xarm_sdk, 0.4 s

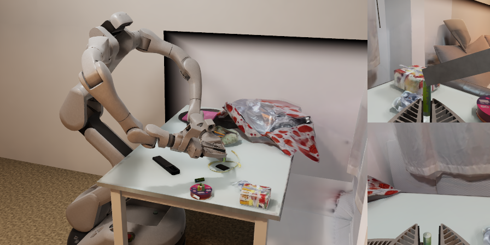R 598 -193 129, 77 54 -34, 48 -84 -25, 22. L 593 -167 91, 63 -76 -17, -77 -64 0, 8. Camera 975 -1732 845, -32 88 -34, 94 34 0
right.set_servo_cartesian([598.4, -193.0, 129.2, -143.3, -65.2, -4.5])
right.set_gripper_position(158)
left.set_servo_cartesian([593.5, -166.7, 91.2, 178.4, -80.2, -48.7])
left.set_gripper_position(60)

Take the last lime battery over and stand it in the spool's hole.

right.set_servo_cartesian([602.2, -187.4, 125.0, -143.5, -64.8, -4.0])
right.set_gripper_position(175)
left.set_servo_cartesian([593.5, -166.8, 91.3, 178.5, -80.2, -48.8])
left.set_gripper_position(33)
